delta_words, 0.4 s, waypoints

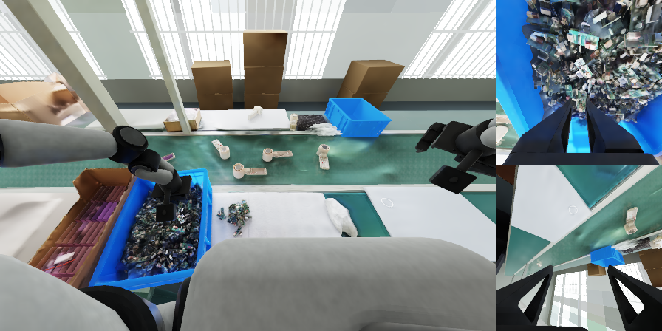R 489 255 275, 41 81 42, -71 0 70, 89. L -224 447 263, -1 100 0, -99 -1 -17, 21. Base. Camera 553, 0 72 69, 100 0 0

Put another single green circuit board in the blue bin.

R right 0 L left 1 down 6 tipaway 0 open 21 B500500500
